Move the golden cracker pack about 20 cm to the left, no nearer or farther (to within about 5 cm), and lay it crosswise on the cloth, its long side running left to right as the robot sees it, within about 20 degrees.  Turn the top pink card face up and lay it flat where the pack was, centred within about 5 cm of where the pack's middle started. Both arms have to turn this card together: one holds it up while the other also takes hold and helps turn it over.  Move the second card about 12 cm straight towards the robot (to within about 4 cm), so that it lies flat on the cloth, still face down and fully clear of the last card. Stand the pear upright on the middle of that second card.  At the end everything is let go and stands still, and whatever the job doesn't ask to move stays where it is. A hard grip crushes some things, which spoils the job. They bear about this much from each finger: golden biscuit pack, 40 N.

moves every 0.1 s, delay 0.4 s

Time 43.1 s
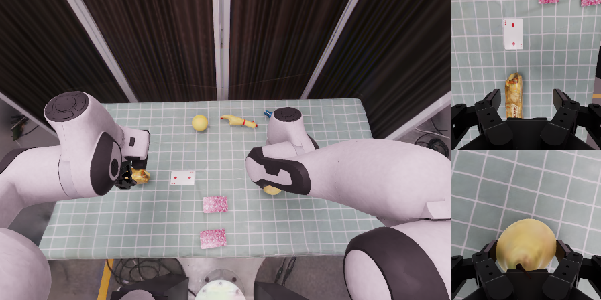C568 R542719307504596473403497475073e558573244 L435672305500600500499500400070e443559197

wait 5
R500493499
R500485499
R493478493500498500490
R485471486500495500490
R472473474499490500490
R462477464499487500490
R457483457498485500490
R456487455498484500490
R457489456499483500490
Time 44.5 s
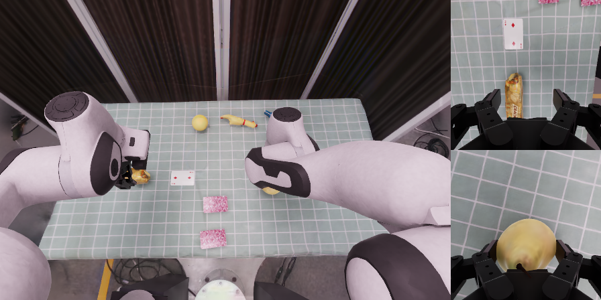C568 R540716306504596474404497474073e558572241 L435673305500600500499500400070e443559197

R458490459500483500490
R458490460501484501490
R458490461501484501490
R458490461501484500490
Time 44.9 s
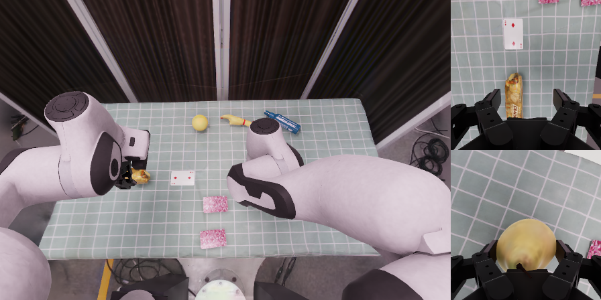C568 R527714295508596473408497461073e553568236 L435673305500600500499500400070e443559197

R458490462501484500490
R458491462501484500490
R458491462501485500490
R458492462501485500490
